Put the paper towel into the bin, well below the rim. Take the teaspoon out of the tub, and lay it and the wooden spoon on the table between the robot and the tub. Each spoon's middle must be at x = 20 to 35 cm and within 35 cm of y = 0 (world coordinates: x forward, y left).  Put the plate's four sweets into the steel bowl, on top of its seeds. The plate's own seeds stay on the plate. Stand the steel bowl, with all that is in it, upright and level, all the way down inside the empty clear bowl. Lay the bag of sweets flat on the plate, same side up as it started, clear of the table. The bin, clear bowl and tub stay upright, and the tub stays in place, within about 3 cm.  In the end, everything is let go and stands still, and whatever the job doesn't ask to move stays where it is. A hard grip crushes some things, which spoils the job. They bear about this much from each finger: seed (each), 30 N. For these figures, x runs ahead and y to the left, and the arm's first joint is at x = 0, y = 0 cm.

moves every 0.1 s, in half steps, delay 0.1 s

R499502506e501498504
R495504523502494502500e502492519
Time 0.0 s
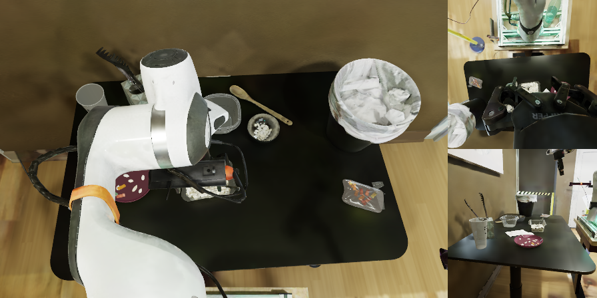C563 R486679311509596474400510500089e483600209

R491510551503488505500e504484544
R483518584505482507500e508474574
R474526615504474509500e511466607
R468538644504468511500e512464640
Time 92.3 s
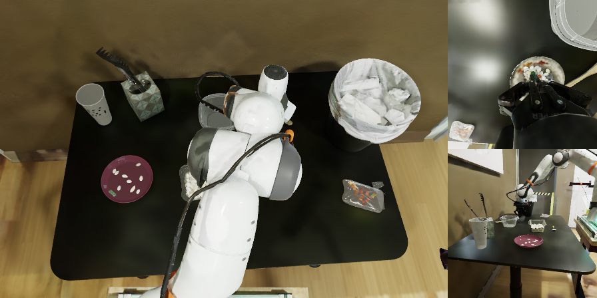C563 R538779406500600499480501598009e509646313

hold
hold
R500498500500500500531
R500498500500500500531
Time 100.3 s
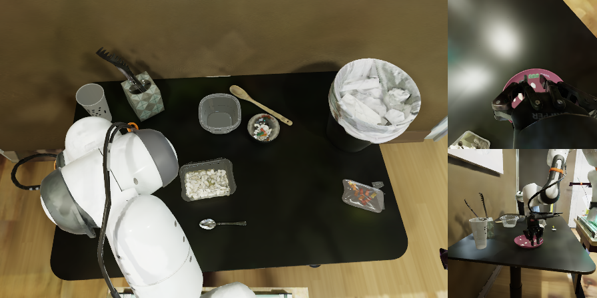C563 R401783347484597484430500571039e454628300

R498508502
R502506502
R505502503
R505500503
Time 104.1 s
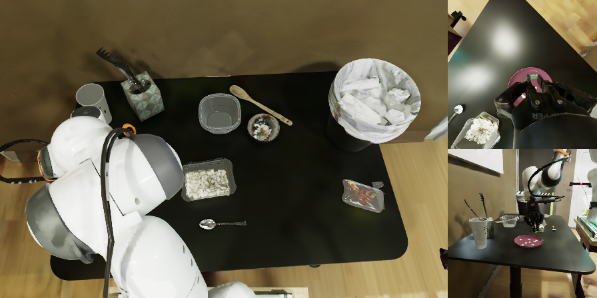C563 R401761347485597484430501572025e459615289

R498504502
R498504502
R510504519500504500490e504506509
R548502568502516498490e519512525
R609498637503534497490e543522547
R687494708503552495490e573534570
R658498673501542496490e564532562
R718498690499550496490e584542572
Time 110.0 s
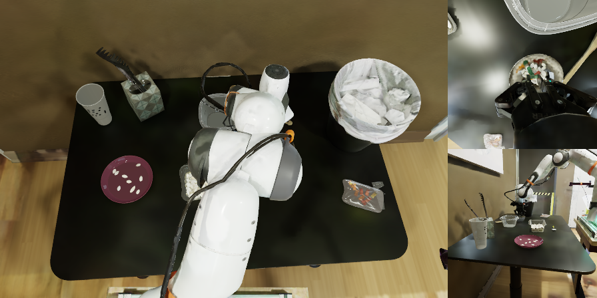C563 R539778406500600500519500598025e509646313

R500498500500500500515
R500498500500500500506
R500472498
R500444498
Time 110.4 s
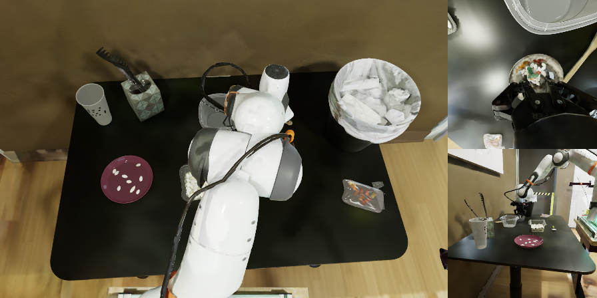C563 R539778406500600500519500598040e509645313

R499416475507500497500
R497398448511500496500
R495412429511500498500
R495432423509500498500
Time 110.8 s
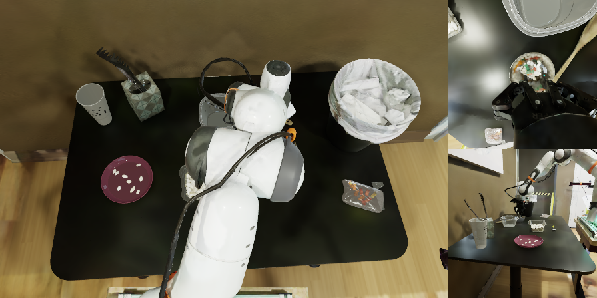C563 R540769406501600505519495598039e508639310

R493454429506500499500
R491470441506498499500
R492480453
R492482461
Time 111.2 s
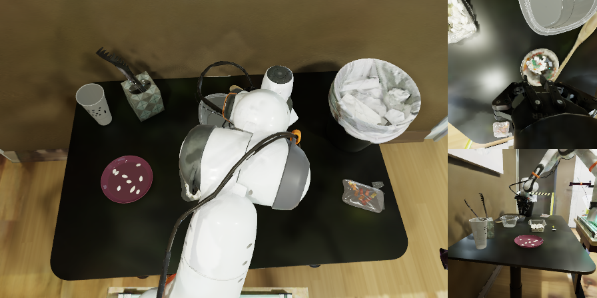C563 R540763398502600509521491597039e507628304

R494482470504496501500
R497480475
R497480475
R499482479504496501500
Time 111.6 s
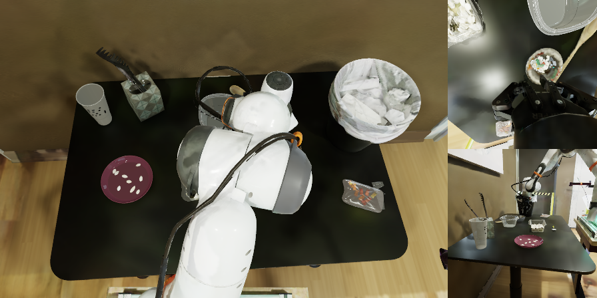C563 R540762394503599510520490597039e507625301

R497484485
R498488491
R497488495
R498490498
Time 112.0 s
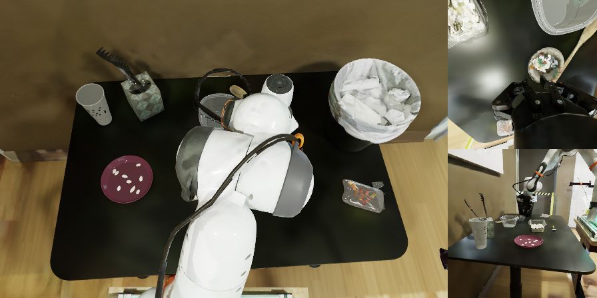C563 R539761392503599511520488597039e507623300

R498490498
R498490498
R498494500
hold
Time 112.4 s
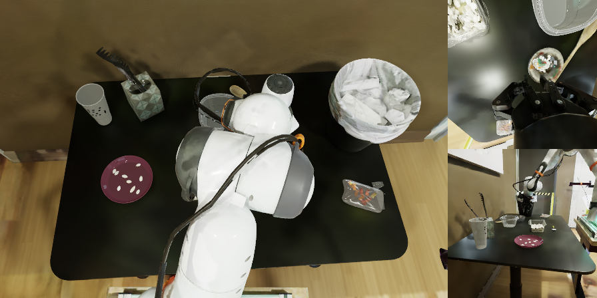C563 R539760392503599512519488598039e507622299

hold
hold
hold
hold
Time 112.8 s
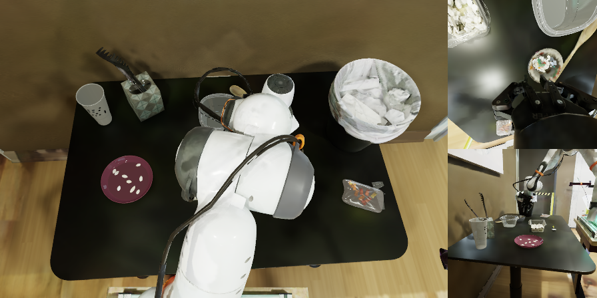C563 R539760392502599512519488598039e507622299

hold
R491522502500502500489
R483540502500502500489
R478552505500502500492
R484548509
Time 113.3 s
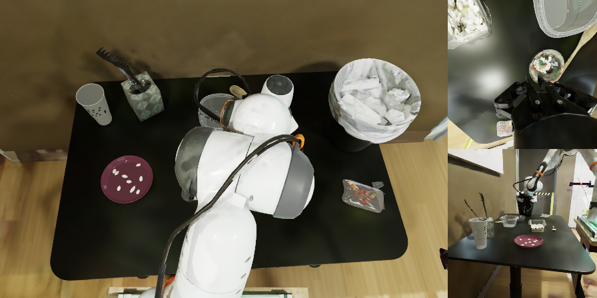C563 R538761391502599512518488598028e507622299

R489548512
R495544513
R497540514
R498538516
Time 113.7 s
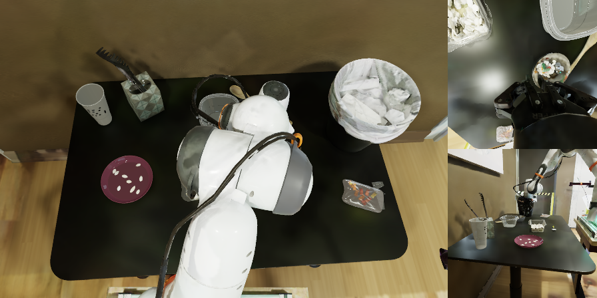C563 R536766390501599511518489598028e507624301

R498536516
R498536518
R498534520
R498534520
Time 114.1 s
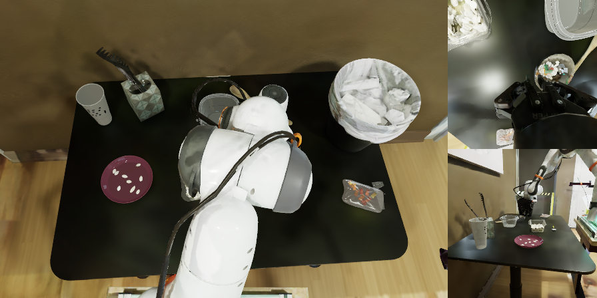C563 R535770390501599511518489598028e508626302

R499528522
R501524521
R501518521
R501516521
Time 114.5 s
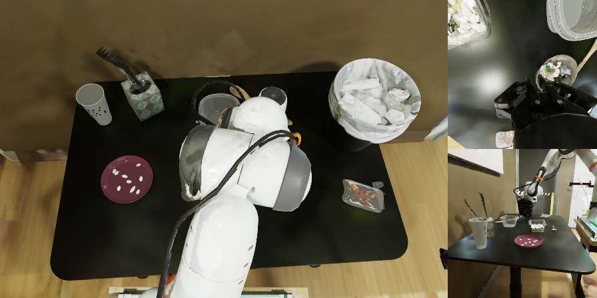C563 R535772390501599511518489598028e508627303

R501514521
R501516521
R502514517
R504512511
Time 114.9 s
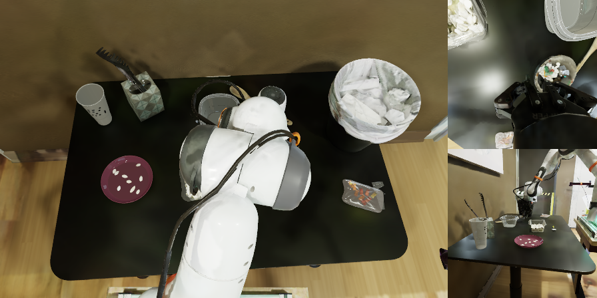C563 R535772391501599512519488598028e508628304

R505508505
R506502501
R504498499
R503496497
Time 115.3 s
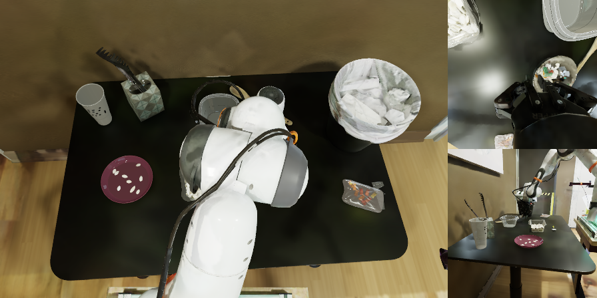C563 R535774393502599512520488597028e507630306

R501496496
R501496496
R499496496
R499496496
R499496496
R499496496
R499496496
R499496496500498500472
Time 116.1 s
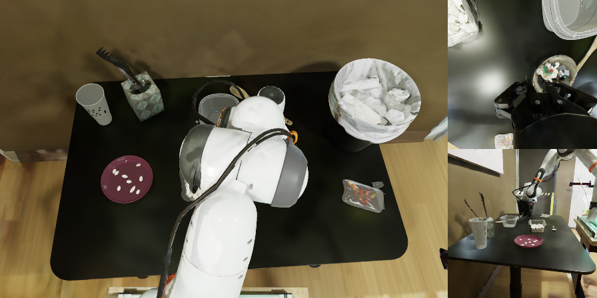C563 R535774393502599512520488597028e507630306

R499496496500498500472
R499496496500498500475
R499496496500498500485
R499496496500498500495
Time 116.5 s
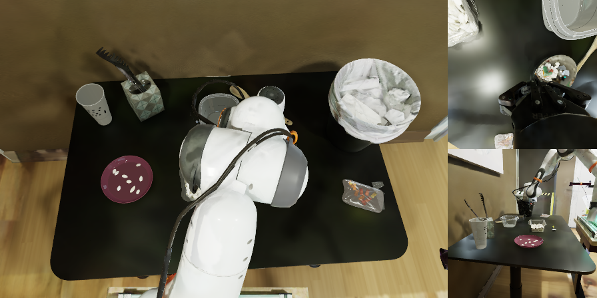C563 R535774393502599512520488597005e507630306

R497498495
R499498496
hold
R500468500
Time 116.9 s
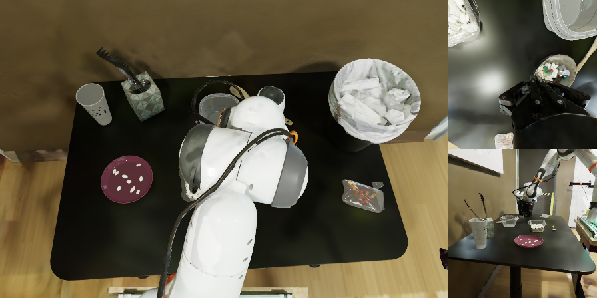C563 R535774392502599512519488597004e507629305

R500440500
R500418502500486500496
R498404498498472502496
R495404495496458501496
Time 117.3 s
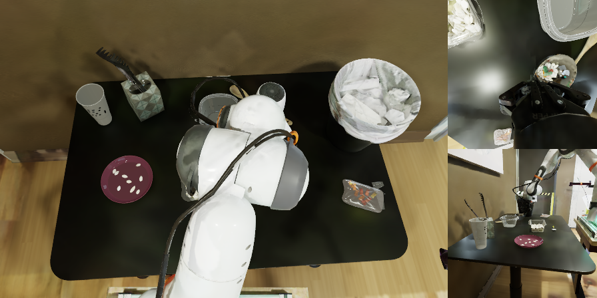C563 R535766394503599513514487598004e507625302

R493410494495450503496
R485418501497446503496
R476426507497444503496
R463440518498444502496
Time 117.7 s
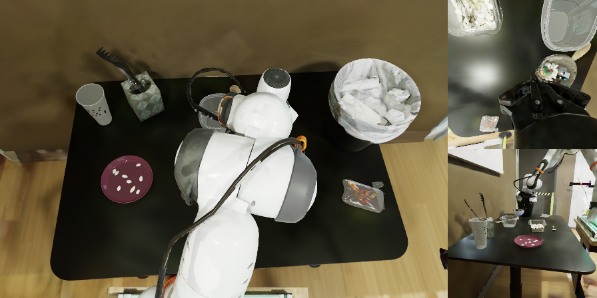C563 R534754394500599512492488599004e507619296

R453452526498444502496
R445468537498444502496
R442480547498444502496
R443490551498444502496
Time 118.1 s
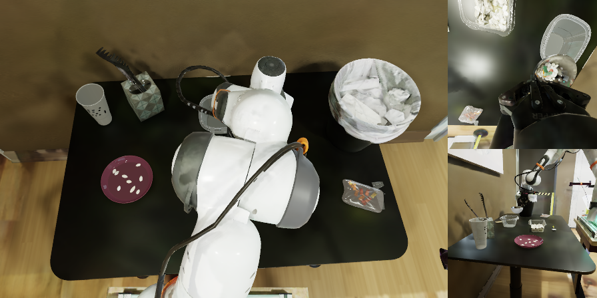C563 R526747397497599511464488593004e507617294

R445498555497444503496
R448508560497446503496
R453514561497450503496
R467516554499460504496
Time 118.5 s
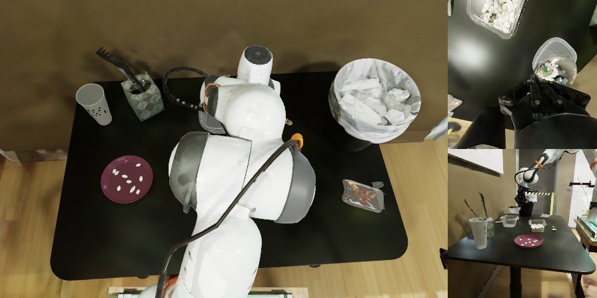C563 R516744401495599509439489579004e506617295

R474516552499474504496
R479514547499482504496
R480512543497488503496
R481512539497492503496
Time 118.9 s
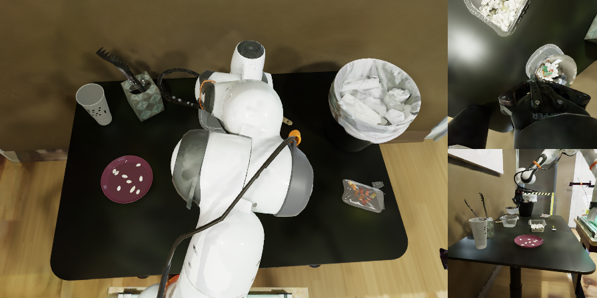C563 R511745406493599508428489569004e506620298

R483512537497494503496
R484512535499494504496
R484512535499494504496
R484512533500494502496
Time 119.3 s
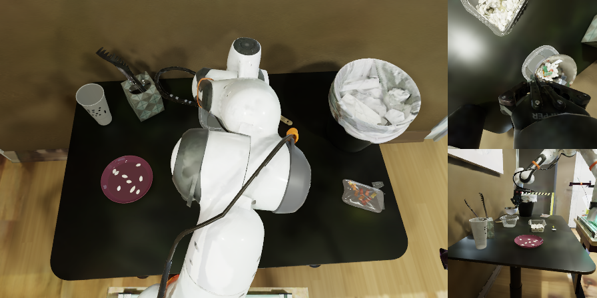C563 R508746408493599508426489567004e506622299

R487510532
R491510529
R496510526
R501510523
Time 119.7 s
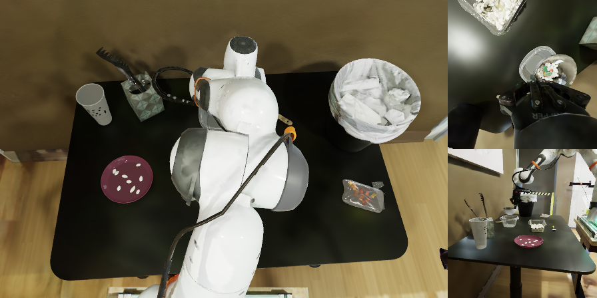C563 R506746409493599508425489566004e505623300

R501510521
R501510521
R501508521
R500504518
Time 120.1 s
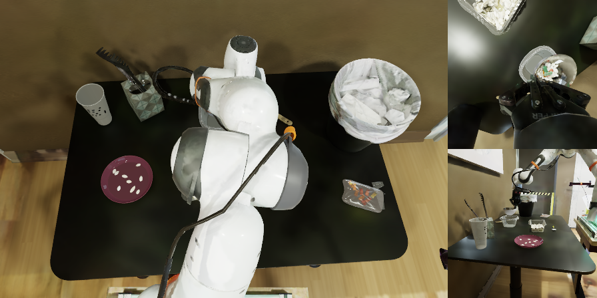C563 R506747410492599507425489566004e506624301

R501500515
R501498506
R500496502
R498496498
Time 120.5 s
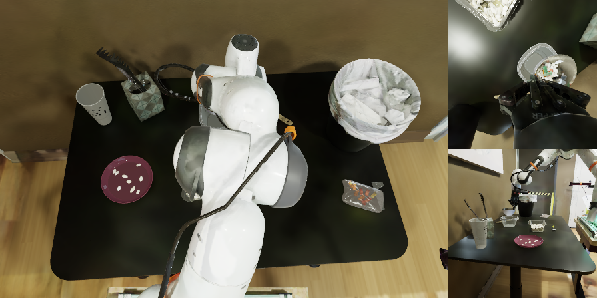C563 R507747412492599508425489565004e506626303

R499496496
R499498496
R499498496
R499498496
R499498494
R499498496
R499498496
R499498494
R499528494500502500496
R499558494500504502496
R499556496
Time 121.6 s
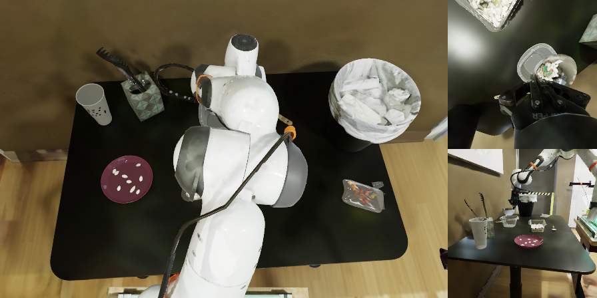C563 R506748412492599507425489565004e506626303

R503572505
R506576512504506499497
R507570514504506499496
R507566516505504497497
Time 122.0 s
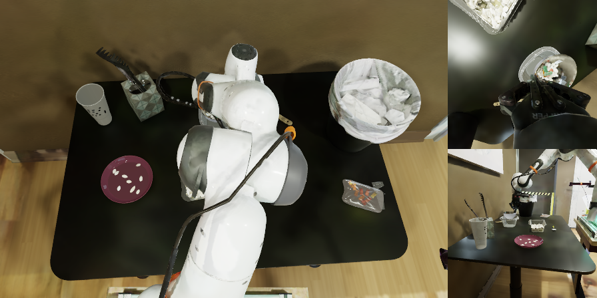C563 R505757410490599505426489566004e507629305

R506558518505504497497
R508550520505504495497
R509544523505504495497
R509538523505504495496
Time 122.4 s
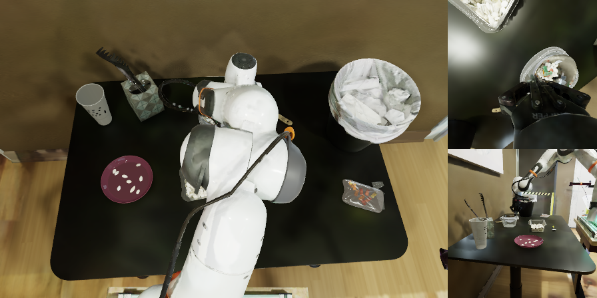C563 R505765409490599505426489566004e508633307

R509534523505504495497
R509530523505504497497
R509530523505504497497
R509530523505504497497
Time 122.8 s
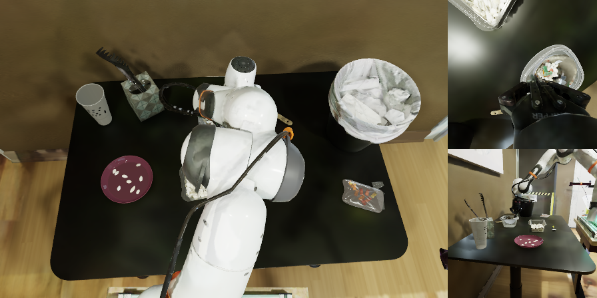C563 R505767409490599505426489566004e508635309

R510530521505504495497
R510526521505504495497
R510520521505504495497
R510516521505504495497
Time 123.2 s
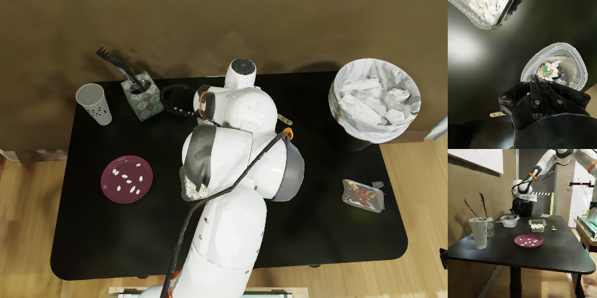C563 R505770409490599505426489566004e508637309

R510514521505504495497
R510512521505504495497
R507512516503504497497
R504510511
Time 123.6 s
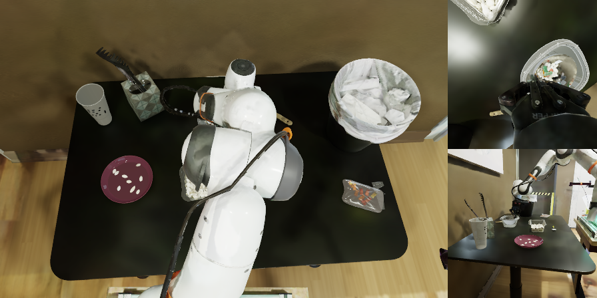C563 R506770411491599507426489566004e508637310

R503506507
R501502504
hold
hold
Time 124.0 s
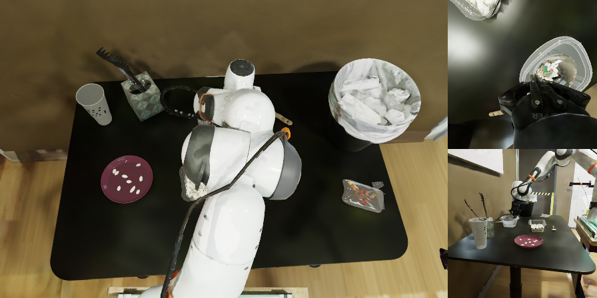C563 R506772412492599507427489567004e507639311

R500498498
R501498496
R499498496
R499498496
R499498496
R499498496
R499498496
R499498496500500500514
R499498496500500500510
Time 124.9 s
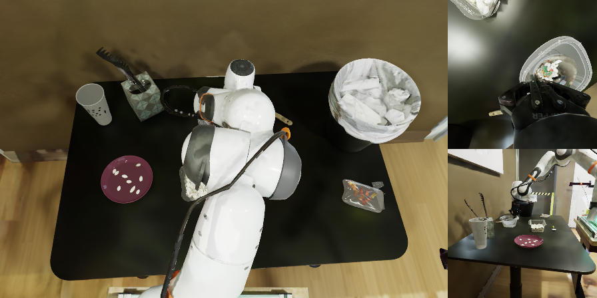C563 R506772412492599507427489567004e507639311

R499498496500500500509
R501500494
R501500494
R499500494
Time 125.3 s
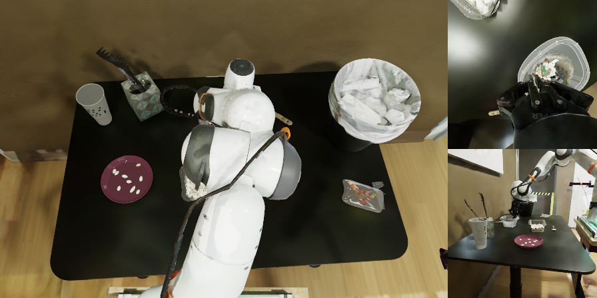C563 R506771412492599508427489567013e507639311

R502474492
R504448493
R504406491
R502370490
R497392485
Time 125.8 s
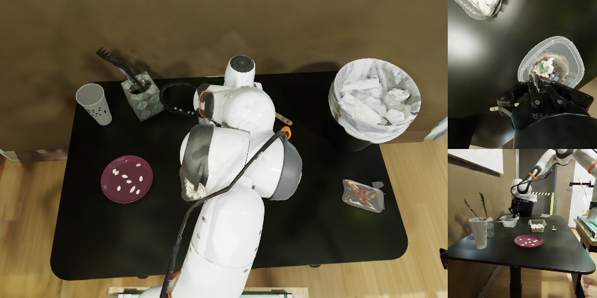C563 R508763414494599509426489567013e507635308

R492426482
R490468479497500505500
R487494483496500507500
R489504487496502507500
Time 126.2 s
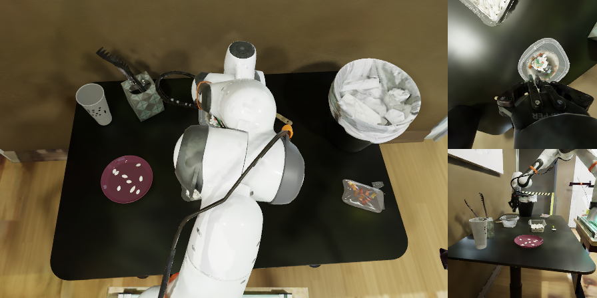C563 R508754413495599509426490567013e506629305

R491500494496500507500
R494496501
R497494503
R499494506
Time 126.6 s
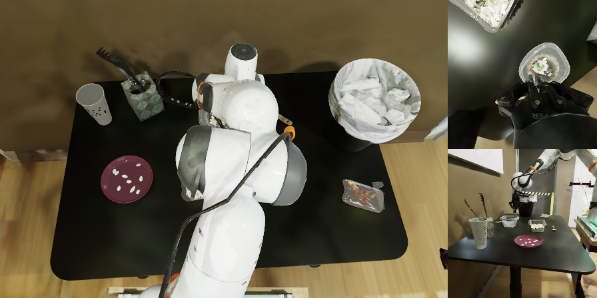C563 R507755411492599507427489568013e507628304

R501496506
R503496507
R503498505
R501500504
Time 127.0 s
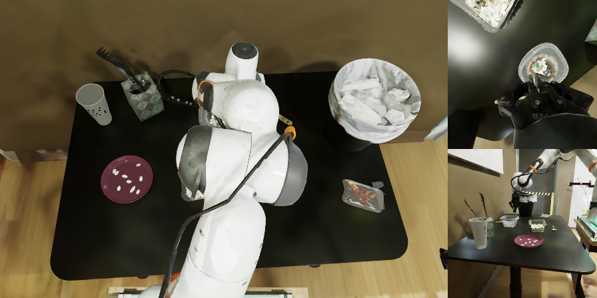C563 R507754411491599507427489567013e507628304

hold
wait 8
R503504505502506500500e500504502
R513506515502518502500e503510507
R526510532503536505500e505522513
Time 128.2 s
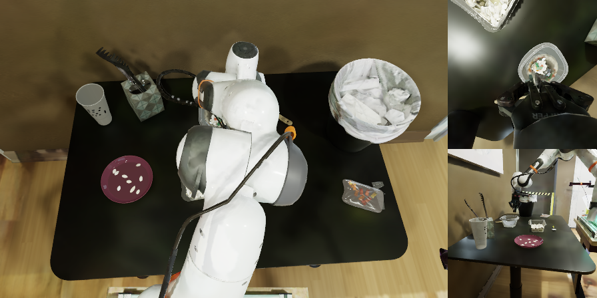C563 R507754411491599507427489567013e507629305

R544516549504558509500e510536521
R561522565505578513500e512550527
R575528578507594516500e515562534
R585532587506604518500e516574536
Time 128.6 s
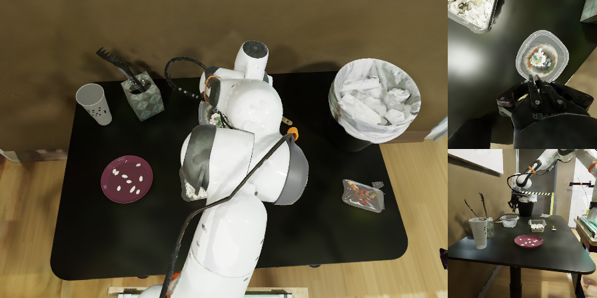C563 R512755416487599510448484584013e508633307

R590534592508610520500e516582538
R592536594507612522500e514588538
R590536590507610522500e510590537
R585532585507604522500e507588534
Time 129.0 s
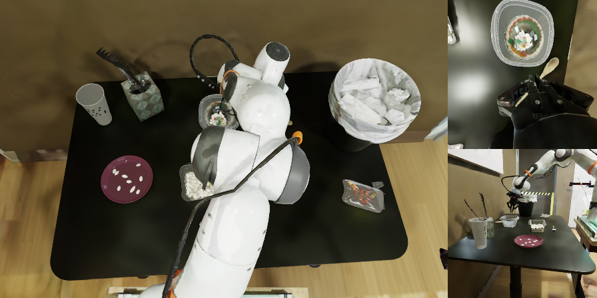C563 R525759427484597520500480598013e512642311

R579530577506596520500e504584530
R569524569506584518500e503576525
R555520557505568513500e500564520
R539514544506550508500e499548514
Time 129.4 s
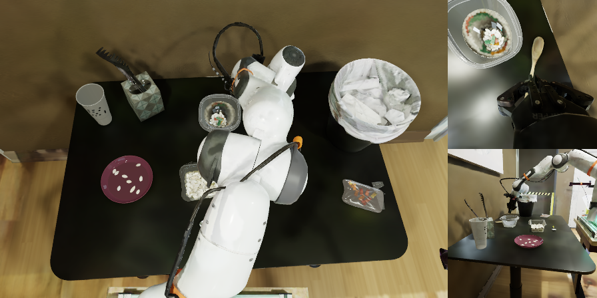C563 R536762435483594528545482587013e513651314

R526510530503532503500e496532509
R516506520504520501500
R513504515502514498500
R512502511502510498500
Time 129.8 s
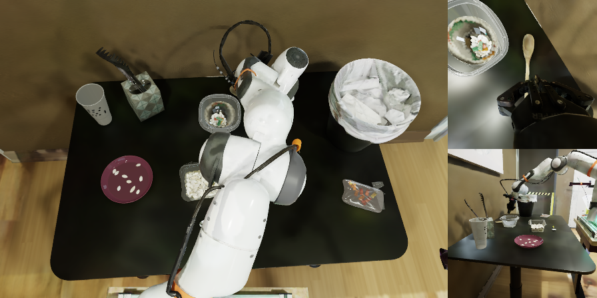C563 R539763439484594531557483581013e514656315

R510502508503510497500
R511504507501510496500
R509504506500508498500
R505504503
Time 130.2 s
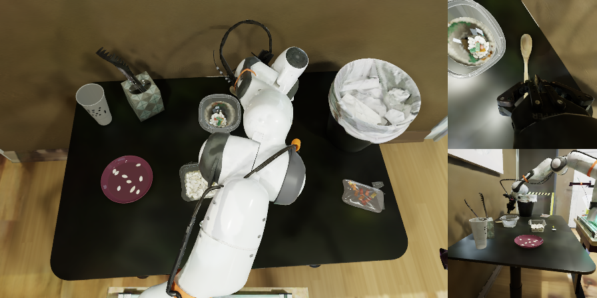C563 R540763439485593532559482579013e513656315

R503502503
R504500501
hold
hold
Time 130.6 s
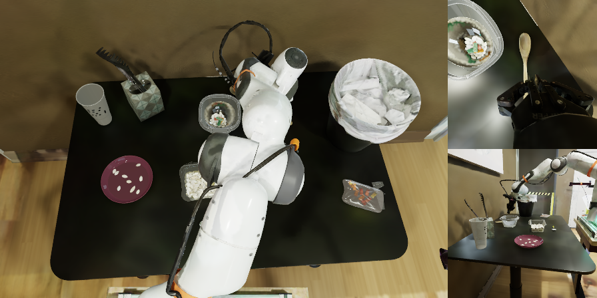C563 R540764440486593533560482578013e513657315

hold
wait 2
R493530503500498500523
R488556506500498500523
R488566508500498500520
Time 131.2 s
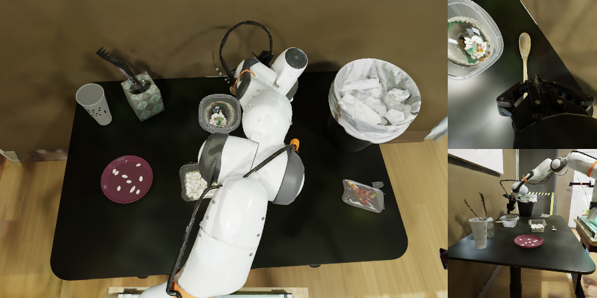C563 R540765440486594533560482578021e513658316

R490570510502498498511
R495562511
R497552512
R500540510
